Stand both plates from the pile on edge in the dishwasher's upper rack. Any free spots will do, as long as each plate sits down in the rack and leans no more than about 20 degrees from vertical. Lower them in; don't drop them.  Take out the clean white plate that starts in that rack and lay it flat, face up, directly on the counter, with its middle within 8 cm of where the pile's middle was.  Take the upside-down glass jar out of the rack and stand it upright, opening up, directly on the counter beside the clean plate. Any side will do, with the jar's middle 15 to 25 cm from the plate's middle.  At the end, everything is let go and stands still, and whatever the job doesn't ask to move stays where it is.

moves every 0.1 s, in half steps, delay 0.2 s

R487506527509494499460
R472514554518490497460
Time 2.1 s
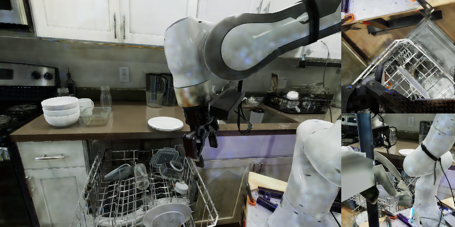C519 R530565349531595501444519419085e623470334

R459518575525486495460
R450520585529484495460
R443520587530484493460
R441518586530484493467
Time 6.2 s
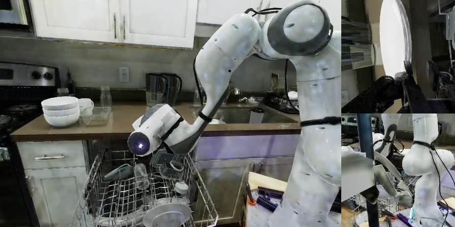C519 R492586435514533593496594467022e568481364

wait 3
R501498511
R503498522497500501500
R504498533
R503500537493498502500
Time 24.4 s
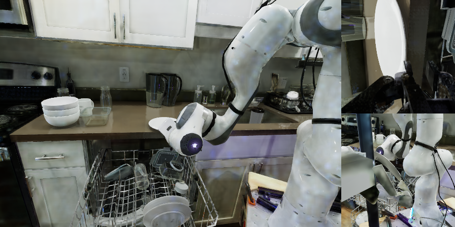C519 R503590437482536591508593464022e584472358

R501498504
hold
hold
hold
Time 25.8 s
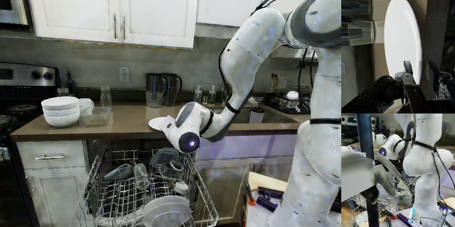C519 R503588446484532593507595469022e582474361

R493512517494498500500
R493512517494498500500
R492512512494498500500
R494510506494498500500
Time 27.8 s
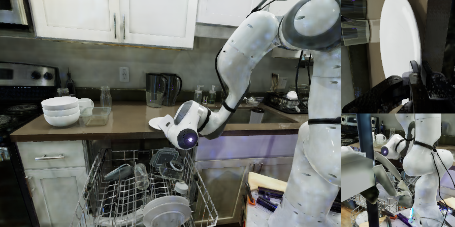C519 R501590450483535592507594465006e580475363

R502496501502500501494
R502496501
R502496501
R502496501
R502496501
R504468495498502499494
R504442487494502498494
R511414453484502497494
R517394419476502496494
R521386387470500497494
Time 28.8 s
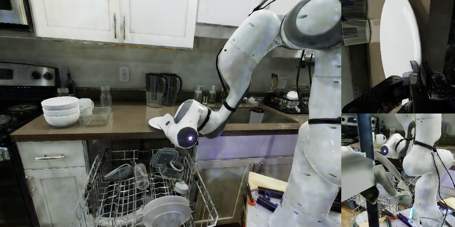C519 R501588449483537591507593464006e583474362

R522386364468498496494
R519402363468496496494
R516420373470496495494
R513436387470496495494
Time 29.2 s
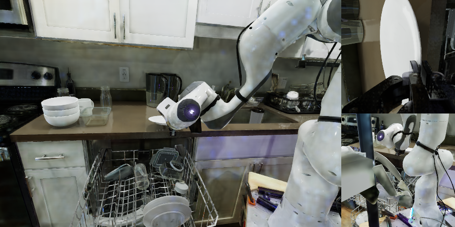C519 R502575437486551585509586450006e598469354

R511458420480498496494
R506462422476498496494
R503464417472498495494
R503464413470498495494
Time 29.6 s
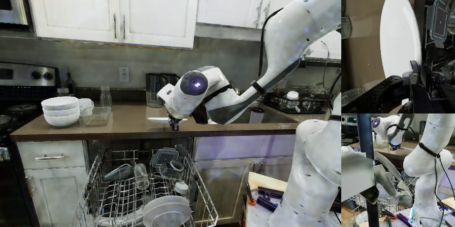C519 R503566422486562577511578439006e611468347

R501464412464498493494
R500470414459500491494
R500486427453500489494
R496498440449498490494
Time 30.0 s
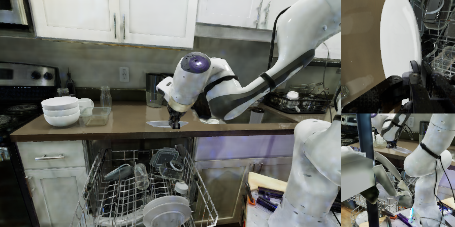C519 R503564411487575565513566426006e617468345

R494514454447498489494
R491522462447498489494
R489528463447498487494
R482532463447498487494
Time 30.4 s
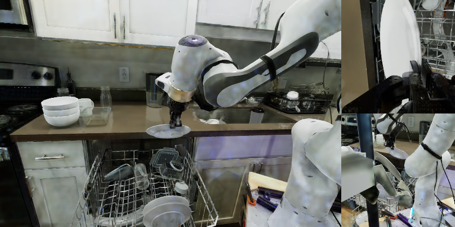C519 R504565403491589544515545412006e620468347

R479534460447498487494
R477532461447498489494
R477536461445498489494
R476538463445498489494
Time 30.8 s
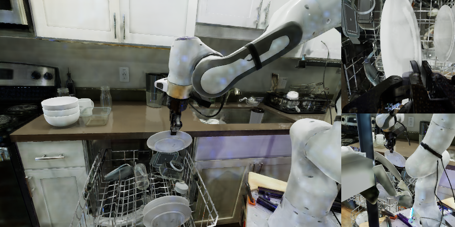C519 R505572398496599516517517403006e614468352

R474554469449498490494
R473566472452498491494
R474568477461498492494
R474562481468498494494
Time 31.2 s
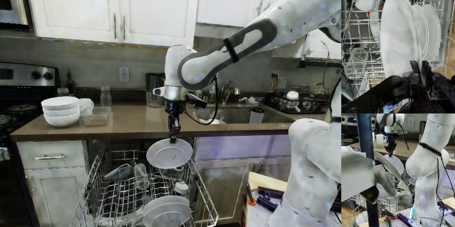C519 R505581395501600491517491402006e605468355

R474550483477498495494
R474538483480498498494
R475528486482498498494
R475520486484498499494
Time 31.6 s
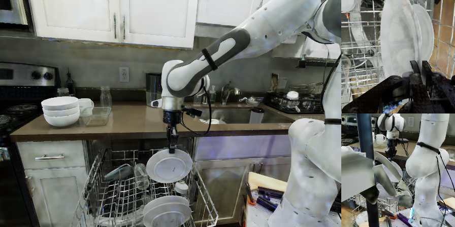C519 R505590394504598480517480404006e596469357

R479514487485500500494
R479510487487500500494
R481508488487500500494
R481508488487500500494
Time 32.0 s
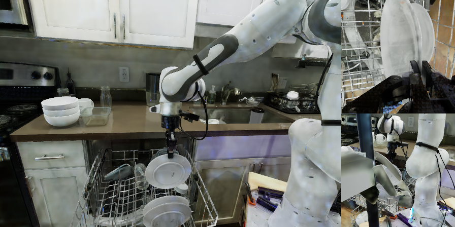C519 R504596394505597476517475405006e590471358

R483508488487500500494
R483502488489502501494
R485498489489502501494
R485492489491502501494
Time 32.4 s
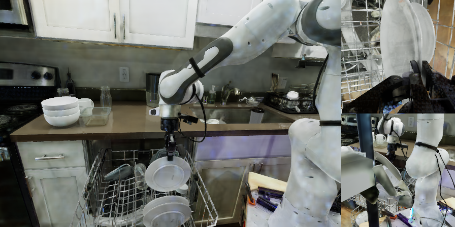C519 R504599394506596473518473405006e587472358

R485490489491500501494
R485488489491500501494
R485488489491502501494
R486490491494502500494
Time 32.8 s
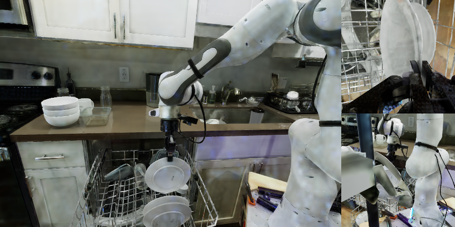C519 R504599394506596472518472406006e586472358

R491496495
R497500497
R499502497
hold
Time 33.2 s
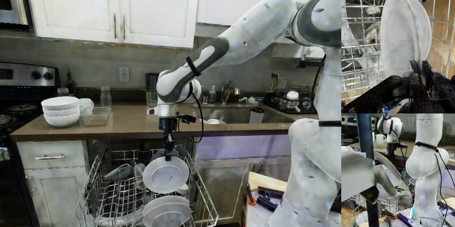C519 R502597393505595470517469406006e586472359

hold
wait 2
R501528498
R503558499
R502570501
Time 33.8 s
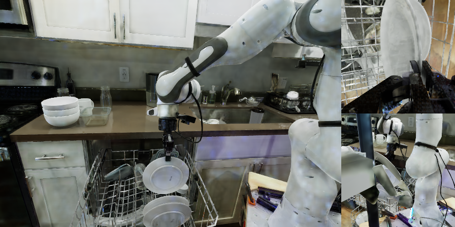C519 R502598392506595469517469407006e584473359

R501590503504500501495
R501600503508500502495
R500580500507500504495
R501578496509500505495
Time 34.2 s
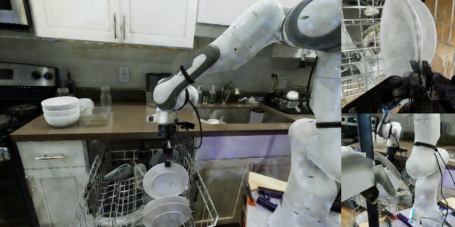C519 R502606392506595468517467407006e579474359

R502572494509500505495
R504556495509500505494
R505552491511500506495
R505546491513500506495
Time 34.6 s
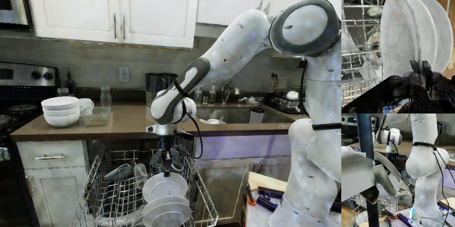C519 R502619392506595471517470406006e572478360

R506542489513500506495
R507530492511500506495
R507528492510500503495
R507524492509500505495
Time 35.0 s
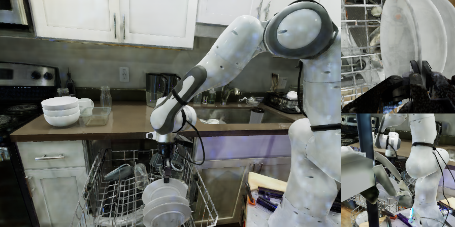C519 R502624391506596474517473405006e569479359

R505524491509500505495
R505522491509500505495
R505522491510500503495
R505522491511500504495
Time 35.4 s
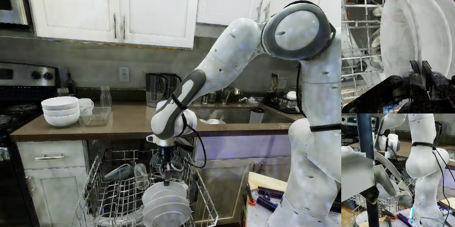C519 R502627390505597476518475405006e568480359

R506522489511502504495
R506518489509502505495
R505512491507502504495
R506508494507502504495
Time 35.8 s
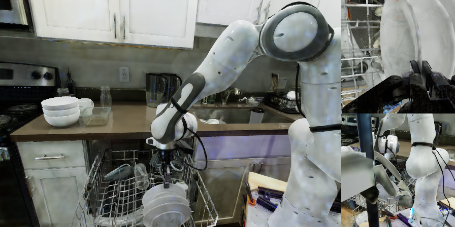C519 R502630390505597478518477404006e567481359

R506504496507502504495
R506504496507502504495
R506502496505502504495
R504500493
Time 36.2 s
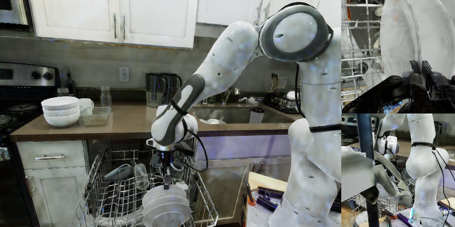C519 R502631389504598479518478404006e566481359

R504498495
R504498495
R503498497
hold
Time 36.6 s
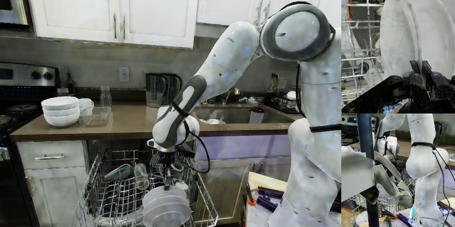C519 R502631389503598481518480404006e567481358

hold
hold
hold
hold
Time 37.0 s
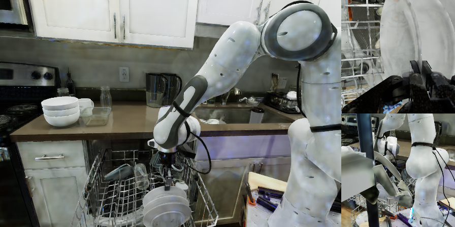C519 R503631389503598481518481403006e567480358

R500498500500500500519
R500498500500500500519
R500498500500500500518
R502500501501500498509
R504504501
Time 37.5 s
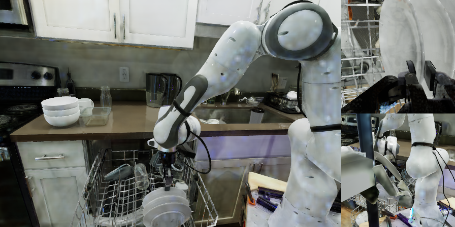C519 R502630389502598481518481403024e568480358

R504506501
R504506501
R504506501
R502506501
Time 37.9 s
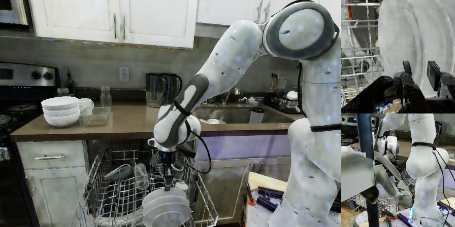C519 R502630389502598481517481403025e568480358

R501504503
R501504503
R501504503
R499464504
R498422506
R502420475502498501500
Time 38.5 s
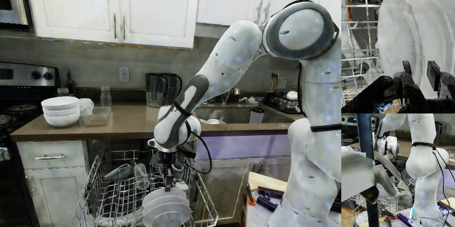C519 R503630388503598481517481403025e569480358

R504430447
R513454426503500505500
R519476441
R518488449
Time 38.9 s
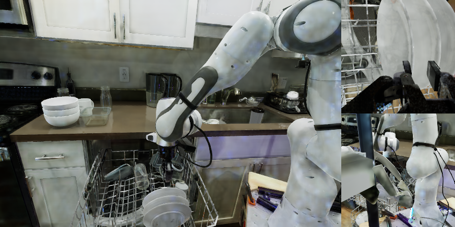C519 R502622386504598483518482403025e574476357

R513492460504500506500
R510494463504500506500
R507494466504500506500
R503492470504500508500
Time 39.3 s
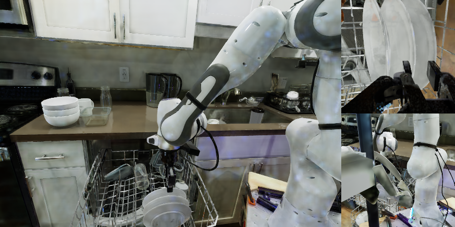C519 R505621378505598483518482403025e578474354

R502492475504500508500
R501492477504500508500
R500492479504500508500
R500492479504500508500
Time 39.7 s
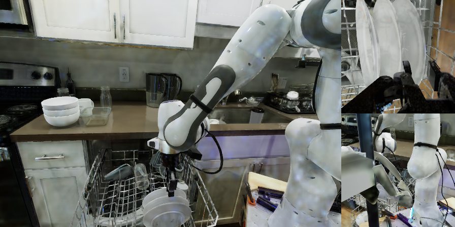C519 R506622373505599484518484403025e579474353

R501492484504500508500
R500490487502500507500
R498490493502500507500
R497490497502500507500
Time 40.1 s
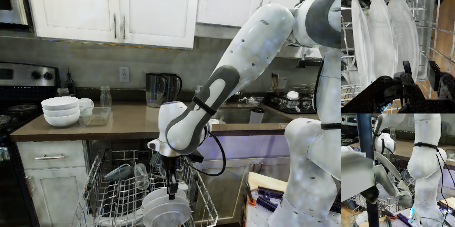C519 R506622371505599485519484403025e580473353

R496490499502500507500
R496492499502500507500
R499492497
R501494498
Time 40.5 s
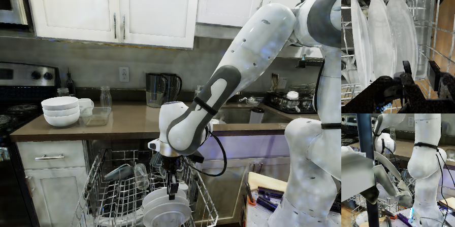C519 R506622370504599486519485403025e581473352

R500496500
hold
hold
R499502504
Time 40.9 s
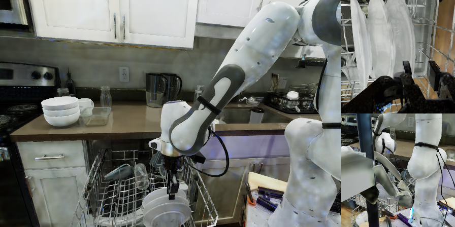C519 R506621370502599486519486403025e582472352

hold
hold
hold
R499522497
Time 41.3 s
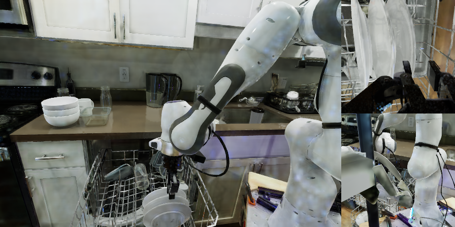C519 R506620370502599486519486403025e583472352

R500536494
R500540494
R500544494
R497544495
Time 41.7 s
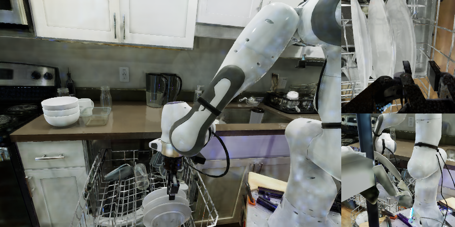C519 R506622369502599487519486403025e582473352

R495540496
R495534496
R494530498
R494526498
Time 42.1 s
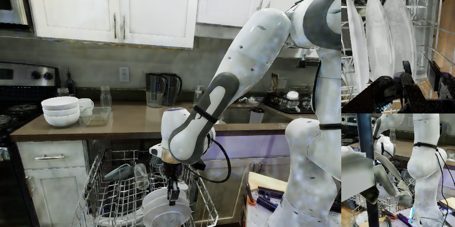C519 R507627368502599487518487403025e577474352

R492526499
R492528499
R492524499
R492520499
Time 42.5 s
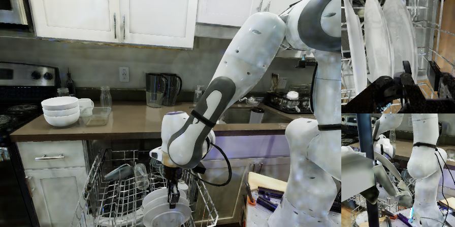C519 R507630368502599487518487403025e575476352

R489514501
R489510501
R489508503
R489508503
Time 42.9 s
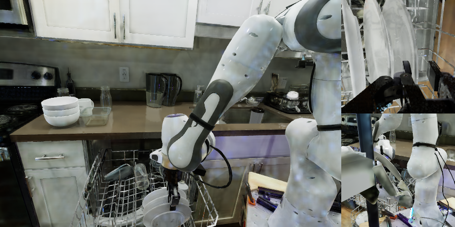C519 R508632368503599487519487403025e573476352

R489508503
R491506501
R496504501
hold
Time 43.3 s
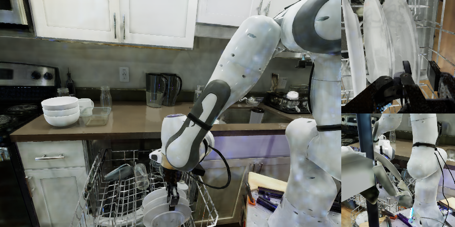C519 R507632368502599486519486403025e572477352

hold
hold
hold
hold
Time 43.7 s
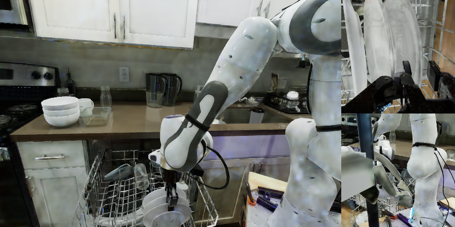C519 R506633368502599486519486403025e571477352

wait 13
R503500499501500498476
R503500499501500498476
R503500499501500498478
R503500499501500498487
R503500499501500498494
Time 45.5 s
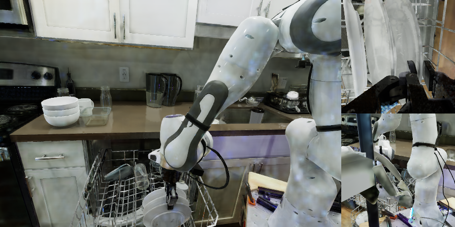C519 R506633368502599486519486403010e572477352

R502500501501500498494
R502500501501500498494
hold
hold
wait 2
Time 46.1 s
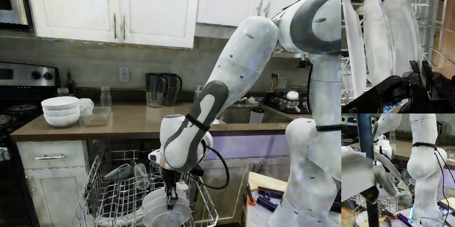C519 R506633368502599486519486403006e572477352

R504472495
R506446489
R504408480
R500378473
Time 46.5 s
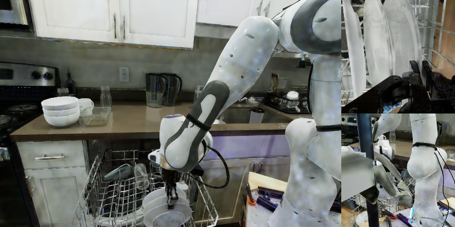C519 R507631368504599487519486403006e575476352

R503350465498502508494
R504332461498502508494
R509324459498502508494
R508324461498502508494
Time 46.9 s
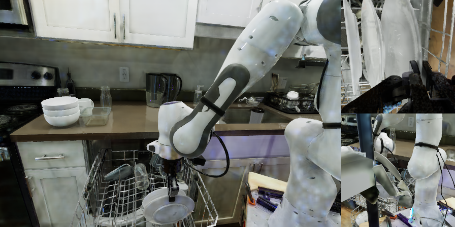C519 R507614364506599487519486403006e589471352

R507326466503500509494
R501328471508500509494
R490350505524500512494
R480374538537500514494
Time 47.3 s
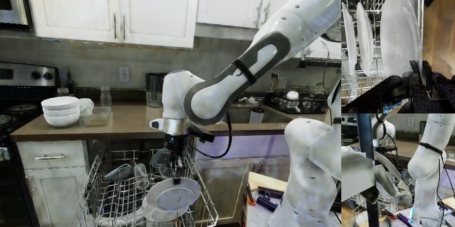C519 R510590359505599487519487403006e609468352

R474404567548500515494
R472426581552500515494
R470440587552500515494
R468444588553500513494
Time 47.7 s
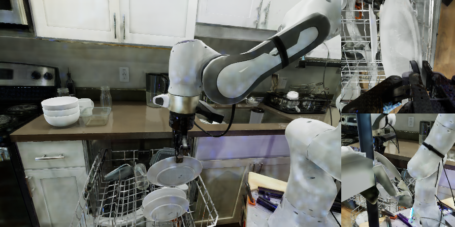C519 R510576364500600506519506402006e621469350

R465452590552498515494
R461456590550498514494
R462468566538496512494
R460478565534494513494
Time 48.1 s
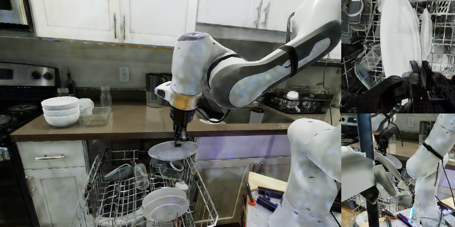C519 R509569379497594534517534407006e624469347

R458488571536494513494
R459496569532494512494
R458504571532492510494
R455510574532492510494
